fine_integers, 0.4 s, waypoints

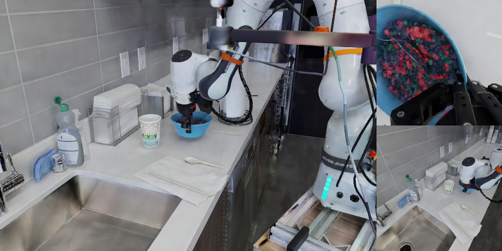R 572 24 58, 21 -33 -92, -49 78 -39, 3. Camera -224 912 555, 62 -69 -37, -75 -67 -1
57174,2387,5809,-8160,28626,-5735,317

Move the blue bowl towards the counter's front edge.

46415,4146,6376,-7975,28647,-5887,16
